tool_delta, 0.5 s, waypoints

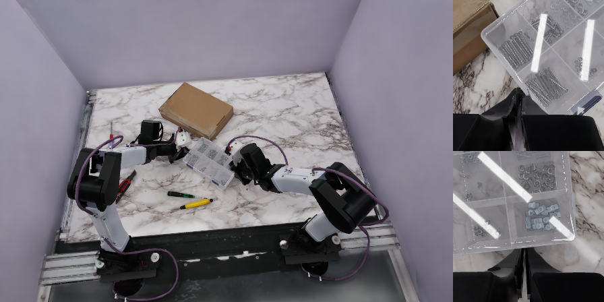R 25 919 404, -54 71 45, 66 2 75, 0. L -168 918 500, 81 51 29, 29 7 -95, 0. Camera 949, -1 88 48, 100 2 0

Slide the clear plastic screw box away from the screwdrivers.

R478551459514507488500 L545552544498499499500
